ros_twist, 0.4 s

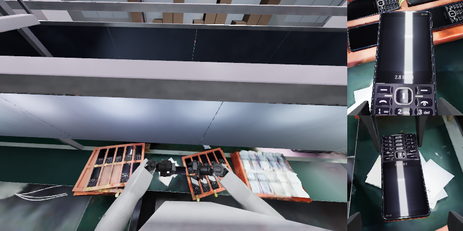R 294 -58 210, 9 81 -57, 99 -13 -3, 71. L 300 62 177, 1 -70 -72, -100 2 -3, 55. Base. Camera 162 60 1005, 62 0 -78, 2 -100 1

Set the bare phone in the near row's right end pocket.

right_twist: {linear: {x: 0.007, y: 0.017, z: -0.011}, angular: {x: 0.00, y: 0.01, z: 0.01}}
right_gripper: {position: 0.072}
left_twist: {linear: {x: 0.006, y: -0.037, z: -0.001}, angular: {x: 0.00, y: -0.02, z: -0.13}}
left_gripper: {position: 0.050}
cmd_vel: {linear: {x: 0.000, y: 0.000}, angular: {z: 0.000}}
